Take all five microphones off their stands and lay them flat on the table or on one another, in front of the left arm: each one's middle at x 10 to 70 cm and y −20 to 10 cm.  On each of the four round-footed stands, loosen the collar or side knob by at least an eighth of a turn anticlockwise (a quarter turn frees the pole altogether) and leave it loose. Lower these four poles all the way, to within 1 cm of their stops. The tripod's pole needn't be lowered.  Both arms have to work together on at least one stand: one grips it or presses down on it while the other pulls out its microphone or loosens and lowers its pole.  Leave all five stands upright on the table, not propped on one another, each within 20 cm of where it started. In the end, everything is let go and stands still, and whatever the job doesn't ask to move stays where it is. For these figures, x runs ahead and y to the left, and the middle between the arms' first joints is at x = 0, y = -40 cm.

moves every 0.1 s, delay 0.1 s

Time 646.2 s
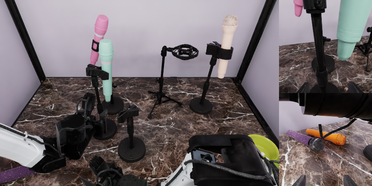C540 R458641330417511555556501583055 L462618377521514597598502478056

L493471486502503509507
L496468488502503508507
L499464490503502506508
L501463491503502505500
L500476494502501505500
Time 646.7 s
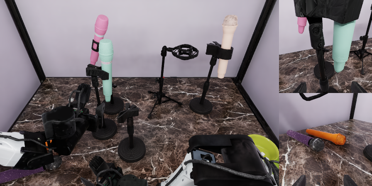C540 R458641330417511555556501583055 L462606374525512596596507474064

L497489496501500505500
L495498498500499505500
L495500498500499504500
L495497498
L496495498
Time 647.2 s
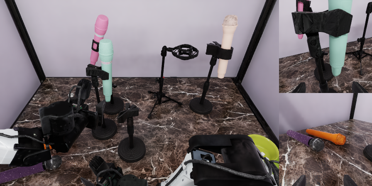C540 R458641330417511555556501583055 L462603373526513596596511473066

L496494498
L497495499
L498497499
hold
hold
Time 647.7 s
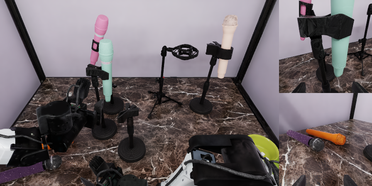C540 R458641330417511555556501583055 L461601372525512596596512474066

hold
R502499511500507500500 L502491499501501500500
R505498522501514499500 L504480498
R505495536502521499500 L506470497502502499500
R507497546502527497500 L508463497502502498500
R508501552502530496500 L507466498
R510507557502531494500 L508471499
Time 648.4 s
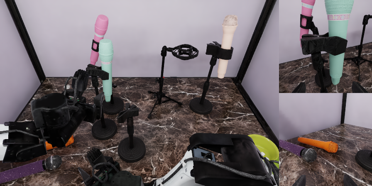C540 R456633337428505569569503572055 L463590371527508596596510472066

R513515560502532492500 L508475500500500502500
R514520560501532490500 L508477501
R514519558501531490500 L509480503
R514517555501530490500 L511481506499501502500
R514520540500523490500 L510490505
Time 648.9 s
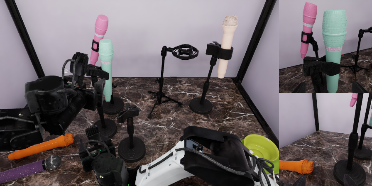C540 R456628358456502590590504544055 L466577372527506596596508473066

R514522536500521489500 L511497507498502503500
R514524531499518489500 L511502508498503504500
R511522530500517490500 L512500509498503503500
R511522527499514490500 L512499508498503502500
R511522524499512491500 L510499509498503501500
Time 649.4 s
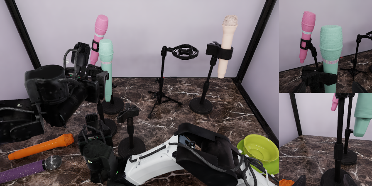C540 R458626367473501596596503527055 L468574372528506596596509472066

R509522520499510492500 L508500510498502501500
R507521518499508492500 L508501510
R506522516499507492500 L508502509
R506522516499507492500 L508502509
R506522516499507493500 L507502509
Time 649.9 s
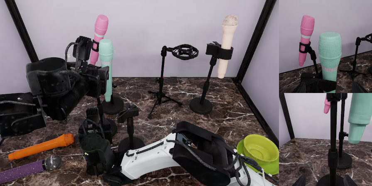C540 R458625372481500598598503519055 L469571374528507596595509471066

R506522516498506493500 L507501509499502500500
R506524514498505492500 L507502508
R506524511498504492500 L507504507
R506524509498504492500 L507505506
R505525507498503492500 L506505506
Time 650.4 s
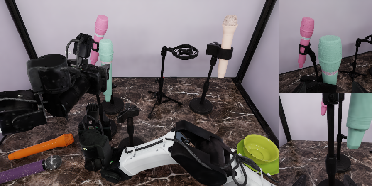C540 R459623375484499599599504516055 L469570375529507596595509471066

R505526507498503492500 L506504506
R505525506498503492500 L505504505
R505523506498503493500 L504502502
R504515504499502495500
R502505502
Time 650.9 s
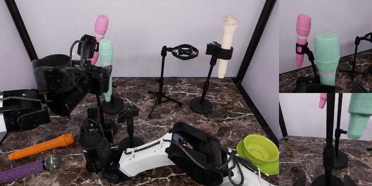C540 R460630377486502599599498514055 L471572377530508595595510470066

hold
R500497499
R500497499 L499498500
R499497499 L499498500
R499497499
R499497499
R499497499
R500497499
R500497499
R500498499
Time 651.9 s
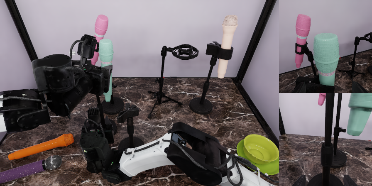C540 R460631377487502599599497513055 L471572376530508595595509469066

hold
hold
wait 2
R499500506 L502500505500501499500
R498500511499499499500 L505501511
R497500519 L507504519
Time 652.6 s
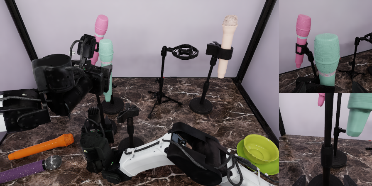C540 R460630377487502599599498513055 L471571377530508595595509470066

R497501527 L511508525
R497504531 L512511526
R496510531499498497500 L511510525
R495515524499498496500 L510506520
R493516519498497495500 L509503517
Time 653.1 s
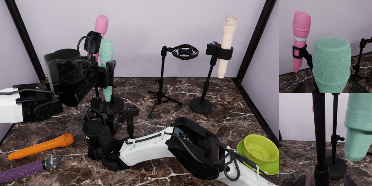C540 R461627388490501599599501510055 L473574387529508595595508471066

R493513512498497496500 L508502511500502500500
R494510509499497497500 L506503508
R495509506499497497500 L505503504
R496510504499498497500 L504504502
R496511504499498497460 L504504501499501501460
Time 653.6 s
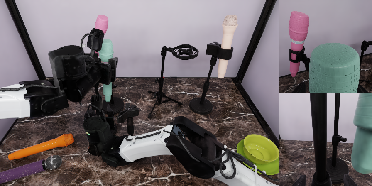C540 R460628390489501599599500511055 L474573390529508595595507470066

R496511503499498497460 L504504501499501501460
R496510503499498497460 L504504501499501501460
R499510503499499497476 L503505501499500501460
R499510503499499497476 L502505501499500501460
R500510502499499497476 L502504500499500501460
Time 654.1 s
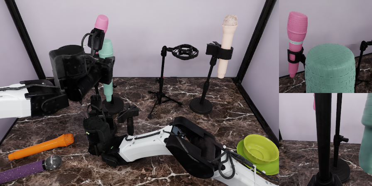C540 R460628391488501599599500512024 L474573391530508595595507469040

R500517501498499495490 L501496500501500499490
R500524501497499493490 L500487499502500497490
R500529500496499492490 L500477498503500496490
R500534499496498490490 L500466498504500495490
R500535498496498490490 L500454498504501495490
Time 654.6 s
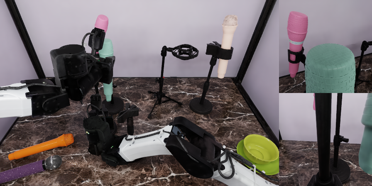C540 R459628391488501599599500512024 L475573391529509595595508470040

R500535498496498490490 L499442497504501494490
R501535497495499490490 L499431497504501495490
R501534497495499490490 L499428497504500496490
R502534497495499490490 L498445497503500497490
R502535496495500490490 L498451497502500499490
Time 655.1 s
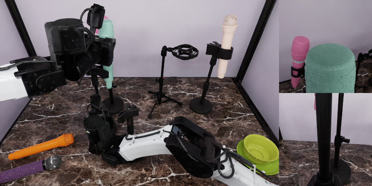C540 R459628392487501599599500513024 L476555392530508595595506469040

R502533496496500491490 L498455498500500501490
R502533496496500491490 L498458498
R502532496496500491490 L497455497502499499490
R502531496496500491490 L496460496501500500490
R502531496496500491490 L499469498
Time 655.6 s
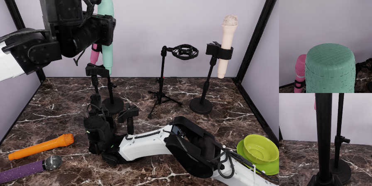C540 R459628392487501599599500513024 L477542393530510595595507469040

R502526497497500493490 L500472498
R502520497497500494490 L500475498
R502518497498500495490 L502491499498500505490
R502516498498500495490 L504502500498500506490
R502513498498500496490 L503509499497500506490
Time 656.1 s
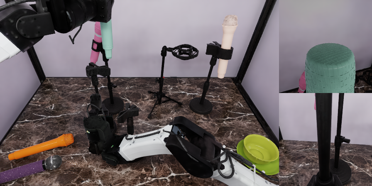C540 R459628392487501599599500513024 L478530394530506595595504469040

R502510498498501497490 L502507498498500504490
R502509498499501497490 L501502497499500503490
R502509498499501497532 L500500496
R502509498499501497532 L499500496
R502509498499501497530 L499500496
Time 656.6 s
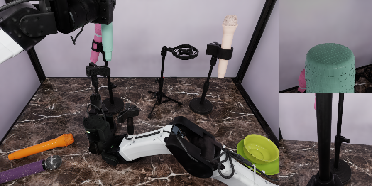C540 R459629392487502599599498513039 L478532394530508595595506469040

R502497498 L499501497
R501484499501501505500 L499500497
R501480499502501506500 L499500498
R500480499502500506500 L498499498
R500481499502500506500 L498498499
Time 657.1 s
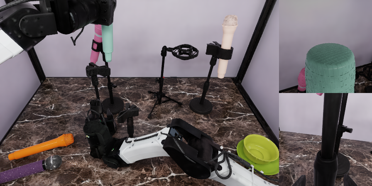C540 R459635391487505599599493513055 L479533394530509595595507469040

R500481499502500505500 L498498499
R500482499501500505500 L498498499
R500483499501500504500 L498498499
R500487499501500503500 L499498499
R500493500 L499498499
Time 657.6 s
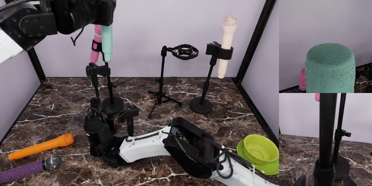C540 R459631391487503599599496513055 L479533394530509595595508469040

L499498499
R500506500 L499498499
R500507500 L499498499
R500506500 L499498499
R500506500 L499498499
R500506500 L499498499
R500506500 L499498499
R500506500 L499498499
R500506500 L499498499
R500506500 L499498499
R500506500 L499498499
R500506500 L499498499
R500505500
R500505500
R500505500
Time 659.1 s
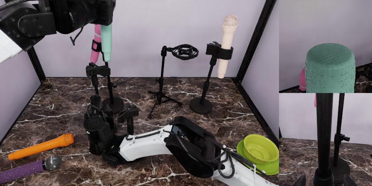C540 R459629391487502599599498513055 L478532393530509595595508469040

R500505500
R500504500
R500504500
R500504500
R500504500 L490498493500500501490
R500504500 L479496485499501502490
R500502500 L468496477497502503490
L461498472496504505490
